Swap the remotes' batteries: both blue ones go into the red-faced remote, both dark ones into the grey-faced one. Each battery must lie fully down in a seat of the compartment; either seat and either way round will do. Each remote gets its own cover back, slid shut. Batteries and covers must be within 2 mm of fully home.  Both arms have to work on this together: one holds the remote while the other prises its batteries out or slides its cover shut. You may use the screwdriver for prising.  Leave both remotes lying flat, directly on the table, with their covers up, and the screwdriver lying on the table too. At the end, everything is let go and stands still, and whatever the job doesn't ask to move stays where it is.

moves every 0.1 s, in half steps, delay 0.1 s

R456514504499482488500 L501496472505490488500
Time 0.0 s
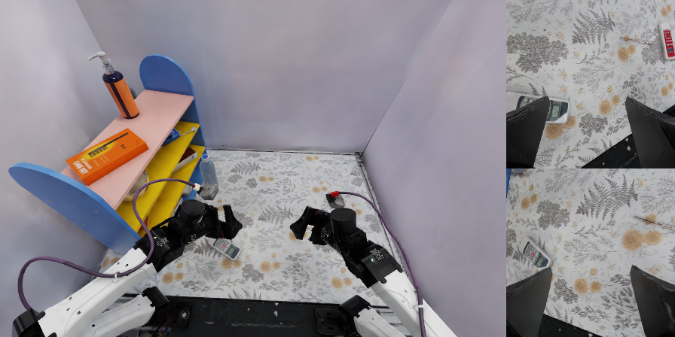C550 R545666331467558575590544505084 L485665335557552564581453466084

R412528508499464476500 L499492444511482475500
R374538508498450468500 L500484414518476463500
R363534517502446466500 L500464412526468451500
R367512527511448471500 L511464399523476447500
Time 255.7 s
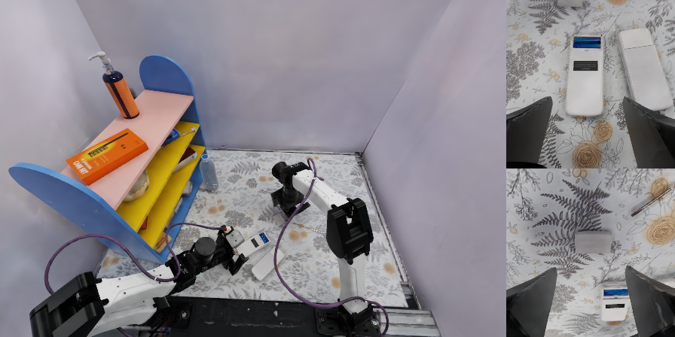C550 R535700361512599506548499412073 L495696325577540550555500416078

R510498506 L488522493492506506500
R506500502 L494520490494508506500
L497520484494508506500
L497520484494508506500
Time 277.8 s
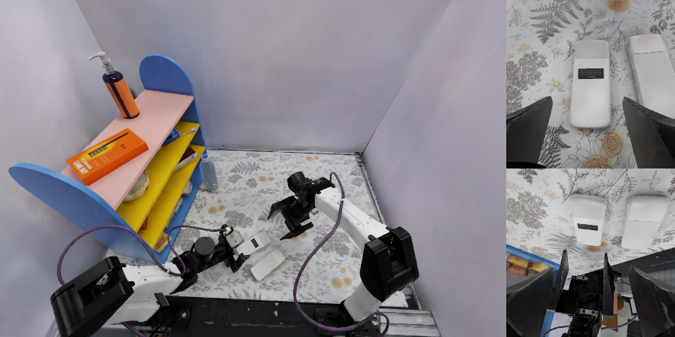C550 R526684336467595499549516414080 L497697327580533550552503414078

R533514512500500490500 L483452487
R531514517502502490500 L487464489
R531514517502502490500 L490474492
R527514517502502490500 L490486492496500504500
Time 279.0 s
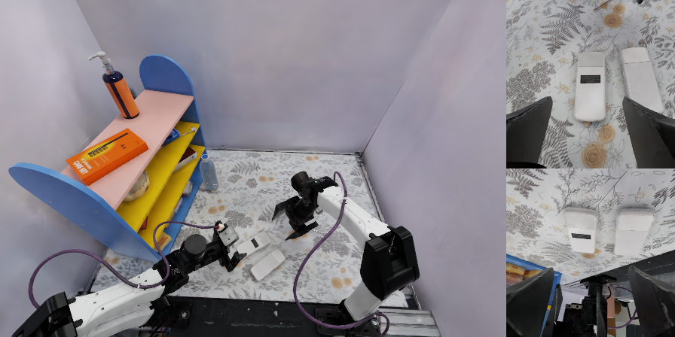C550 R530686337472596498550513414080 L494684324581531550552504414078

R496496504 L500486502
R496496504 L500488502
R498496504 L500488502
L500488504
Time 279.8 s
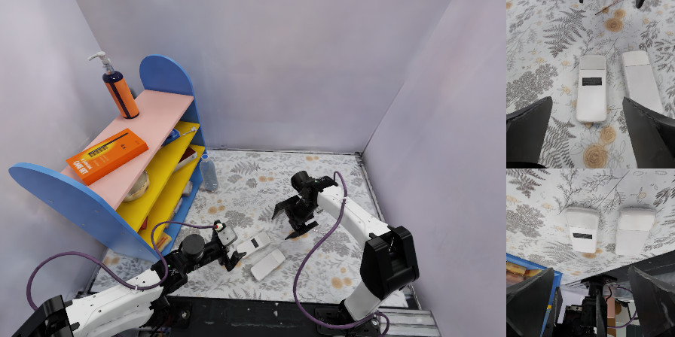C550 R530685338471596499550514414080 L494683325581529551552504415078

hold
hold
hold
hold
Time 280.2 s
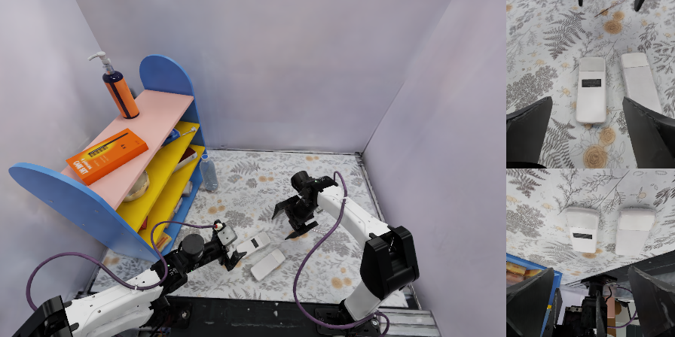C550 R530685338471596499550514414080 L494683325582529550551504414078

hold
hold
hold
hold
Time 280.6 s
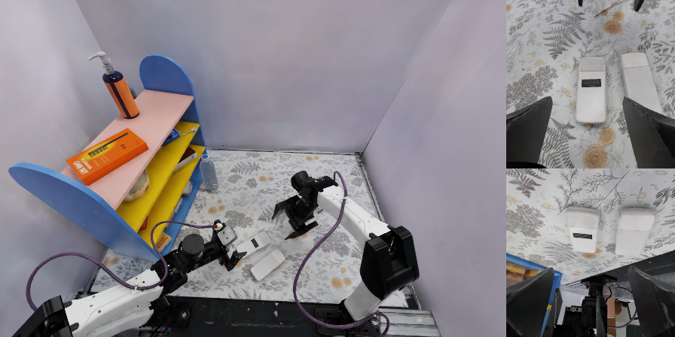C550 R530685338471596499550514414080 L494683325582529550551504414078

hold
hold
hold
hold
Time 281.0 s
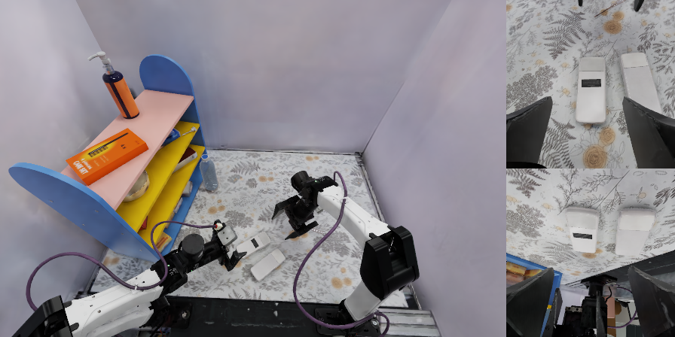C550 R530685338471596499550514414080 L494683325582529550552503414078

hold
hold
hold
hold
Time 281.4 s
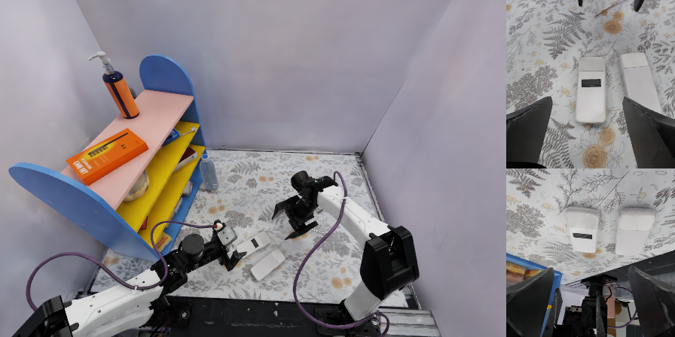C550 R530685338471596499550514414080 L494683325582529550552503414078

done
